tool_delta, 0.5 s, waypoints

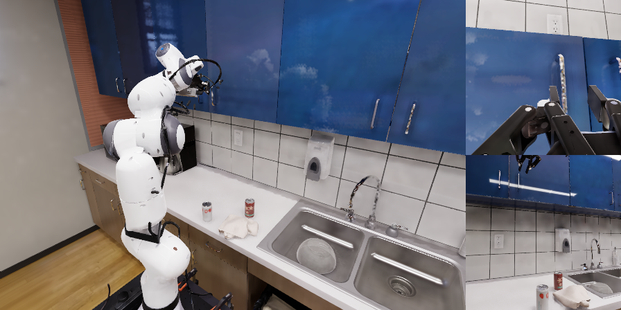R -144 156 1269, 37 56 74, -90 0 44, 36. Camera 856, 0 37 93, 100 0 0

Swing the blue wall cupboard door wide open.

R485500498498498500501
